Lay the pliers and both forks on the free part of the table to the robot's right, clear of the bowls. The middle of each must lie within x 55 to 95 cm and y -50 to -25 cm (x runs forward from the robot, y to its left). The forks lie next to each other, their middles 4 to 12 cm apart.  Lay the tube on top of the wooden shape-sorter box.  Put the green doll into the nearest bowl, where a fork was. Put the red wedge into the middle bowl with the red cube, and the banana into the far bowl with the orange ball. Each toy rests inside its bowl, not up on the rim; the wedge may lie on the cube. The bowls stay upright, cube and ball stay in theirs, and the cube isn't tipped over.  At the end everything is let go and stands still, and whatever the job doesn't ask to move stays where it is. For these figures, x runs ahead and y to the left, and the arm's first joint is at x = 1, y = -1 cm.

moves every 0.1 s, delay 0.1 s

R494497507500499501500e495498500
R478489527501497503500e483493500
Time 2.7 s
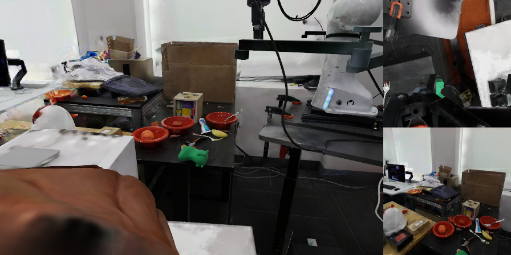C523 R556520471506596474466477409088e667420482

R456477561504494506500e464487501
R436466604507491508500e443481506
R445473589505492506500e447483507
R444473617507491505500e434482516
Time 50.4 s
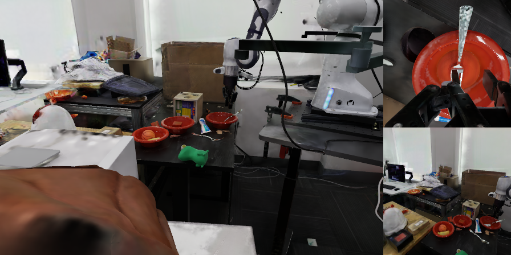C523 R550613584501600500531499405036e604453554

hold
hold
hold
hold
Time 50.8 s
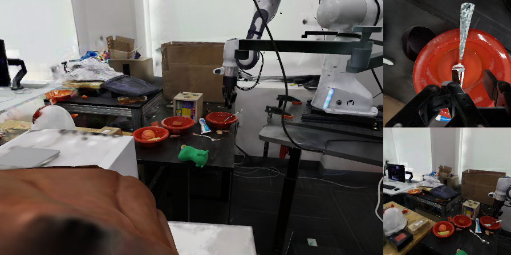C523 R550613584500600500530500405036e604454554

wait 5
R498512503
R494526507
R493528508
R492537506
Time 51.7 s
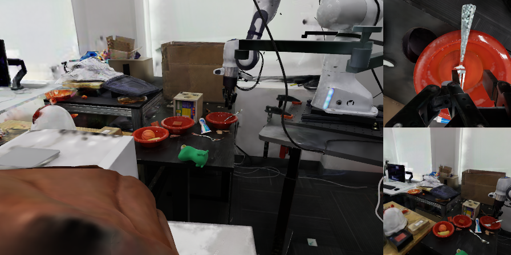C523 R550615585501600500530500405036e603455555

R493540505
R495535504
R495532503
R496528503
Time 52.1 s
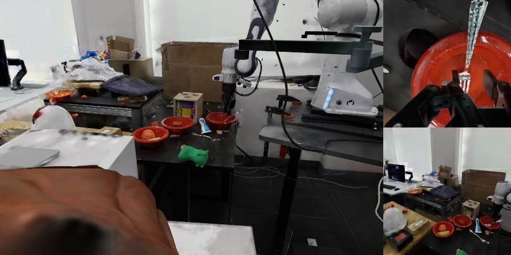C523 R549623585501600500530500405036e600462557

R496525503
R496519503
R496518502
R497516502
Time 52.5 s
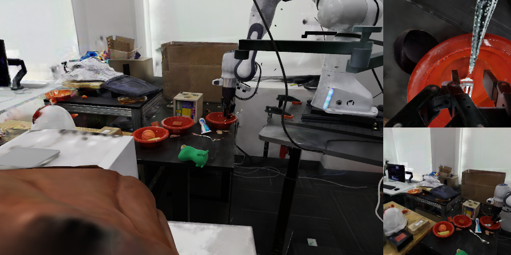C523 R549628586501600500530499405036e598466558

R497516501
R497514501
R499509499
R501504498
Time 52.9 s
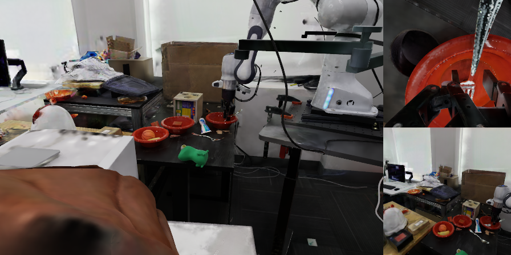C523 R549631586501600500530500405036e597468558

R501502498
R501502498
R501502498
R501502497
R501502497
R501502497
R501502498
R500502498
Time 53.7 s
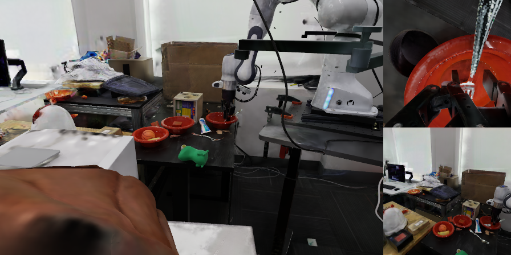C523 R549631585501600500530500405036e597469558

hold
hold
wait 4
R500500501500500500464
R500500501500500500464
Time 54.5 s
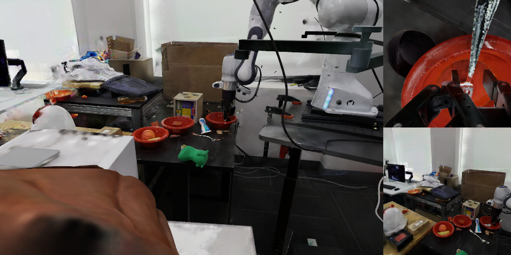C523 R549632585500600500530500405035e596469558

R500500501500500500467
R500500501500500500477
R500500501500500500487
R500500501500500500490
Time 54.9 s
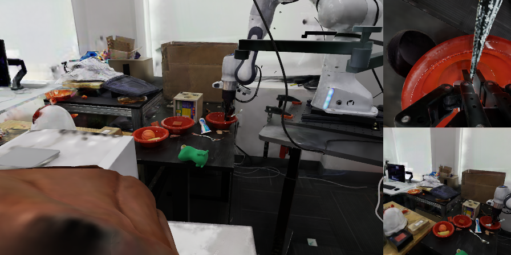C523 R549632585500600500530500405011e596469558

R500500501500500500490
R500500501500500500490
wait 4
R503487498
R506474494
R507462495
R508452494500501500490
R506450501501505501490
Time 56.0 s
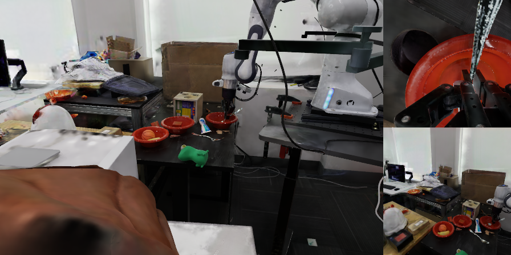C523 R549628585500600501530501405011e597466558

R506453508501507501490
R504462518501512501490
R502470525501516501490
R501478531501519501490
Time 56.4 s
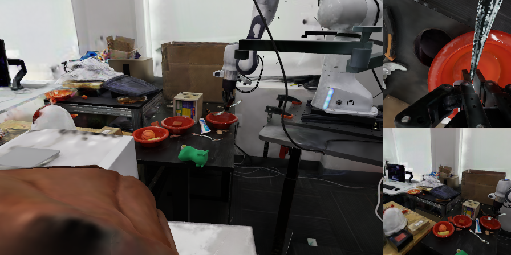C523 R548617591497600504523505403011e601458556

R499483536501520502490
R499488527500515501490
R498493530501516501490
R498497534501517501490
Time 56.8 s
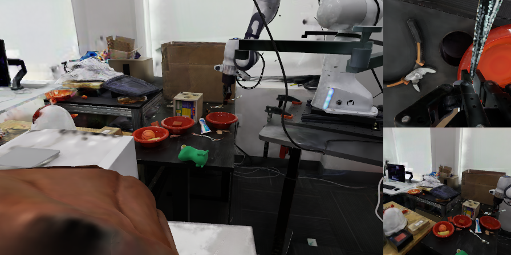C523 R548613602494599508506509401011e603457556

R498500527500514501490
R498504530501515502490
R499508531501518503490
R500511536501520504490
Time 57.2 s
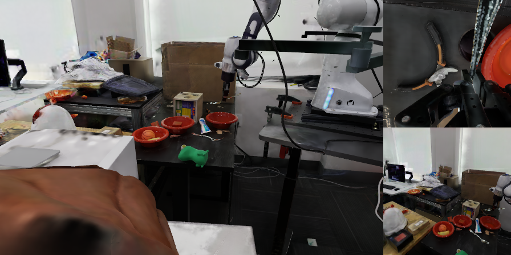C523 R547611610493599511494511401011e603458557

R498513540502521505490
R497514541502522506490
R496515542502522507490
R495515542502522507490
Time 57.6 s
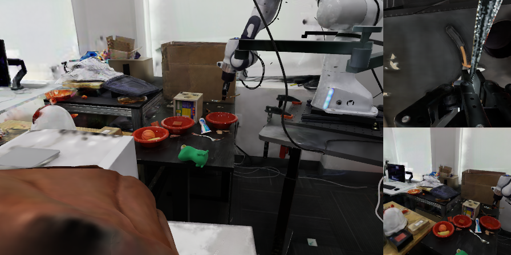C523 R548613623491598516471512405011e603463559

R495515542503522508490
R495516542503522508490
R496516542503521508490
R496517541502521508490
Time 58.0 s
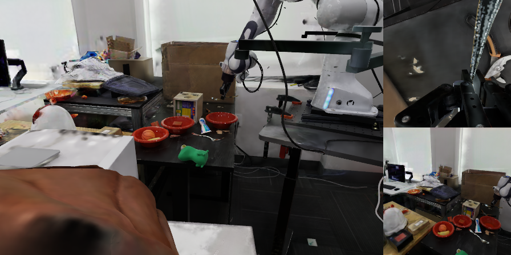C523 R548616635487597521451512414011e602470562

R496517541502521509490
R497517541502521509490
R498517541502521510490
R499517541501521510490
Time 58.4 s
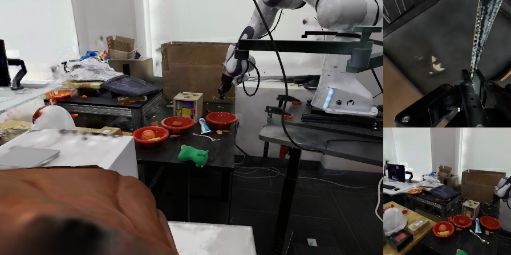C523 R548619646485595526434510426011e602478564

R499517539501520510490
R499515531501516508490
R499516525501513508490
R499516520500511507490
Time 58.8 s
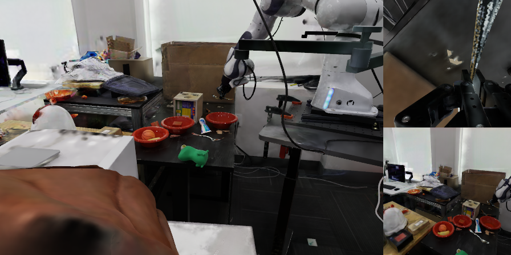C523 R548622655482594531421505438011e602486565

R500516517500510506490
R500514514500509505490
R499513508500506504490
R500512503499504503490
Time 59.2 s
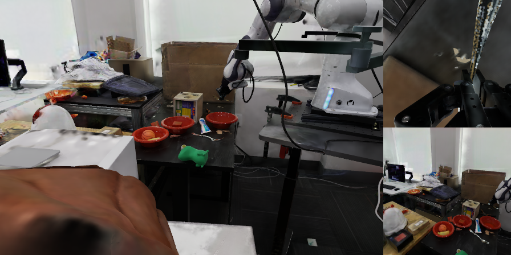C523 R549625659481592533417503445011e602491566

R501512500499503503490
R502512498499503502490
R502512497499503502490
R501510498499502502490
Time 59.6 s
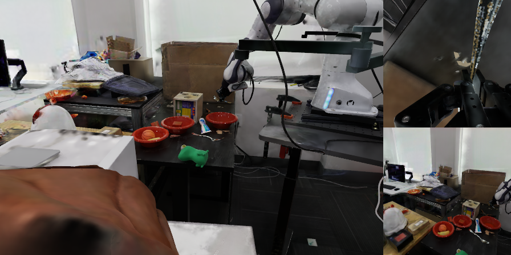C523 R549627659481592533416502446011e602494566

R501507500
R500505501
R500503501
R500503501
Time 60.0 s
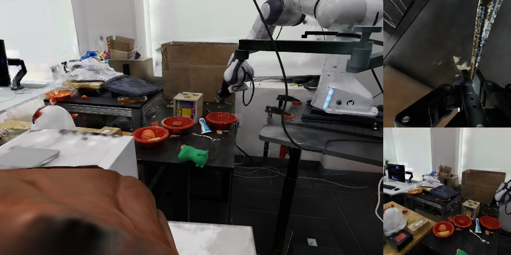C523 R549629659481592533416502446011e602495566

R500503501
R500503501
R500503500
hold
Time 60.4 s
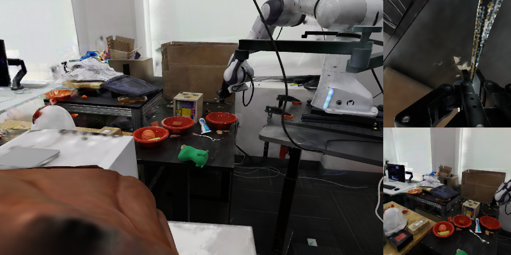C523 R549629659480592533415500448011e602495566

hold
hold
hold
hold
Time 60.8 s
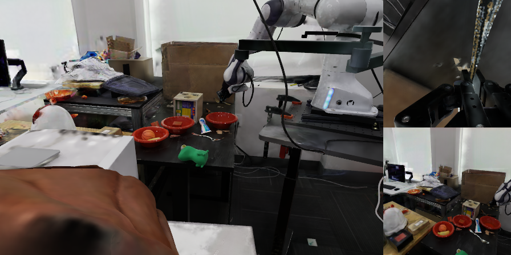C523 R549630659480592533415500448011e603496566

hold
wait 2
R500506501
R500511501
R499515502
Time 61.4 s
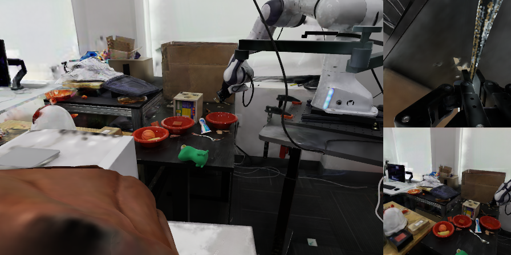C523 R549630659479592533415500447011e603496566

R499516502
R499515502
R499514502
R499512502
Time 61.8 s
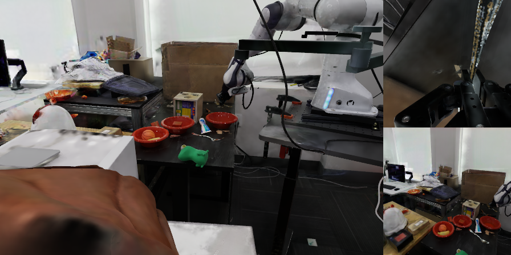C523 R549634659479592533415500447011e603500566

R498510502
R499506501
R500503500
R500501499500500500518
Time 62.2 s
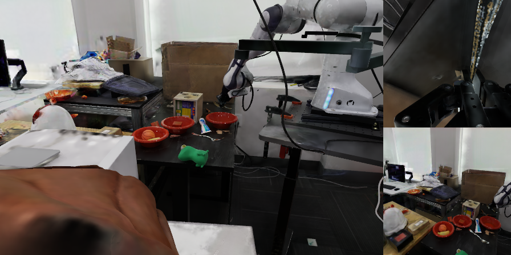C523 R549637659479592533415500447011e603503566

R500500499500500500518
R500500500500500500518
R500500500500500500509
hold
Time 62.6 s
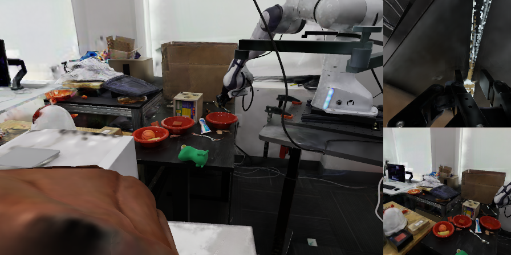C523 R549637659479592533415500447029e603503566

R500500499
hold
R500500499
hold
hold
R500500500
R500500500
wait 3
R502487495
R505475490
R506463483
R508453476
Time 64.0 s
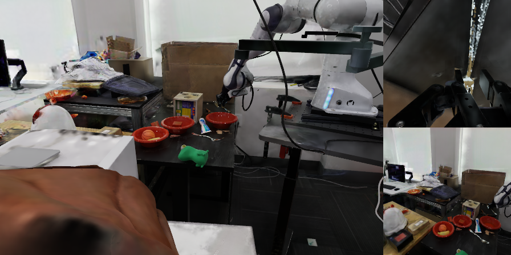C523 R549635659478591535415500447028e603501566

R506455467497499497500
R504459458496498496500
R502467451496498496500
R501474448496498496500
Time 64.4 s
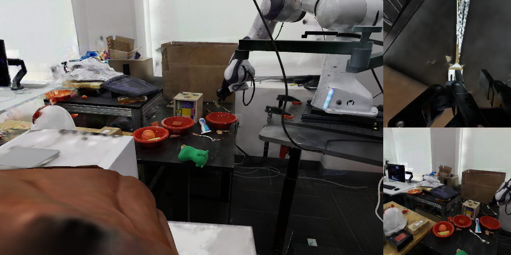C523 R548625654478591534416499446028e602489566

R503478448497498496500
R503479450497498495500
R504479452497498496500
R503478453497499496500
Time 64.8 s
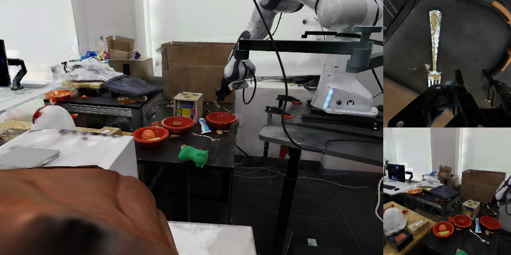C523 R545621641478593530419500442028e598479562

R503477454498499496500
R503477454498499496500
R502478453498499496500
R502478453498500497500
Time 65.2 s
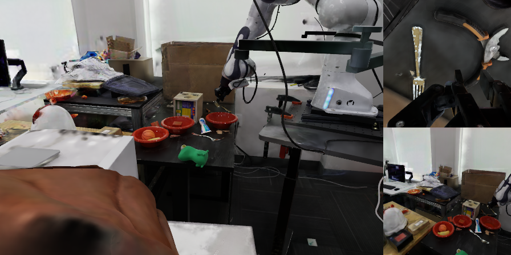C523 R543618629479594528422501438028e595472558

R502479454498500497500
R502479455498500497500
R501480455498499497500
R501481456498499497500
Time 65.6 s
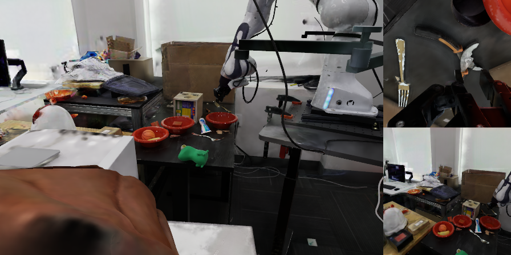C523 R540615617480594526424501435028e591466553

R500483456498500497500
R500484456498500497500
R500486456498500497500
R500487456498499497500
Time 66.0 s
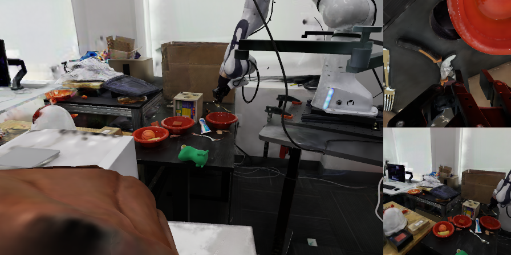C523 R538613605481595523426502432028e587461548

R500488457498499497500
R500489457498499498500
R500489458498500498500
R499490458498500498500
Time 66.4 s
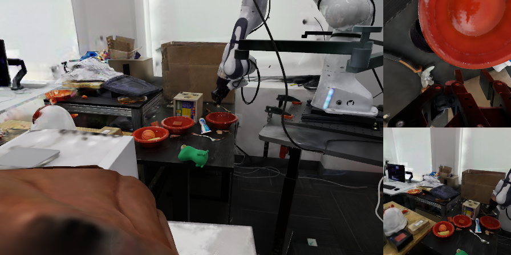C523 R535613593482596520429502429028e584458542

R499490458498500498500
R498490458499499498500
R498490458499499498500
R499490458499499498500
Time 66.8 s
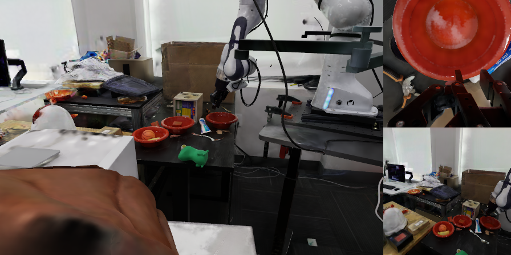C523 R533613581482597518432501427028e580457537

R499490458499499498500
R499490459499500498500
R498490460499500498500
R498490460498500498500
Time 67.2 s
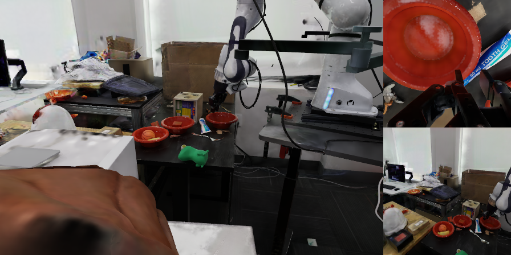C523 R530614569483597516435501424028e577455531

R497491460498499498500
R497491460
R497492460498499498500
R496493459
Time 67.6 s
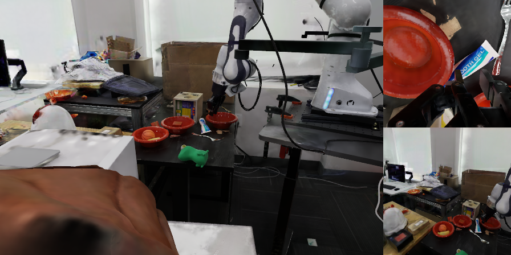C523 R527614558484598514438501421028e573454525

R493496460498499498500
R492498464
R494499472498500498500
R495501477
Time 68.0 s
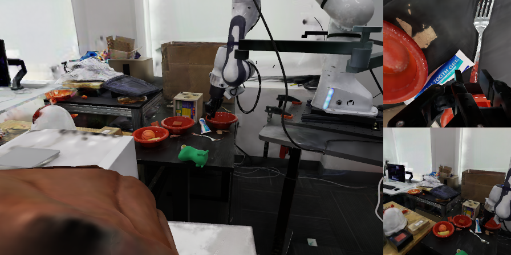C523 R524614547484598512441501419028e571454518

R496503482498501498500
R496505484498502498500
R496506486498502498500
R496505489498502498500
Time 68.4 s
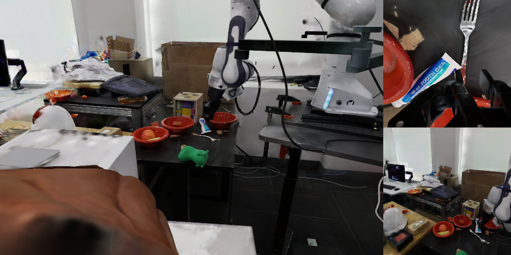C523 R522615541484598511443500418028e569454515

R498507493498503498500
R500508495499503498500
R502510496499503498500
R503511496499503498500
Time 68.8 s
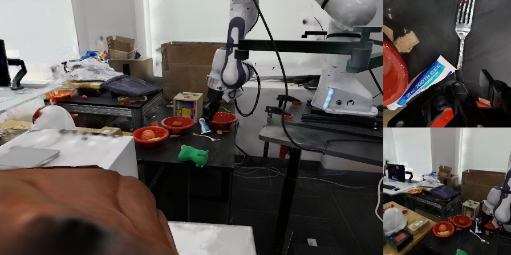C523 R521616540484598511443500418028e569455515

R502510497499503498500
R501507498499503499500
R499505498499503499500
R498502498499503500500
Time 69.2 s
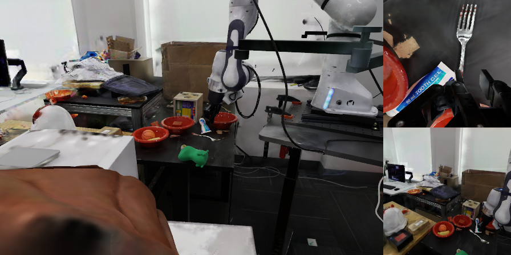C523 R523618539486598510443500418028e568457515

R498501499499503500500
R498501498499503500500
R499501499499503500500
R499501499
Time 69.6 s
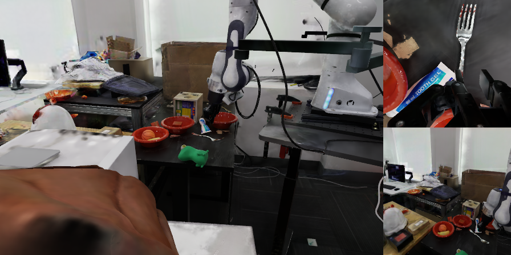C523 R522619539486598510443500418028e568457515

hold
hold
hold
hold
